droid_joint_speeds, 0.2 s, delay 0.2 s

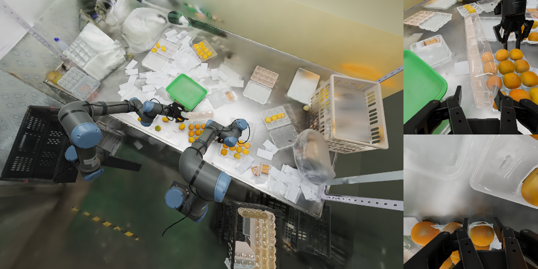R joints -97 -116 -104 -66 113 51, 503 -453 29, -21 41 -89, -89 -46 0, 43. L joints -116 -123 -104 3 62 31, 550 -194 137, 36 -70 -62, -92 -38 -11, 54. Camera 147 -480 1223, 27 11 -96, 38 -92 0

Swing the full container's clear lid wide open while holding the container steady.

[0.00, 0.00, 0.00, 0.00, 0.00, 0.00, 0.51, 0.02, -0.01, 0.01, -0.01, -0.02, -0.08, 0.38]
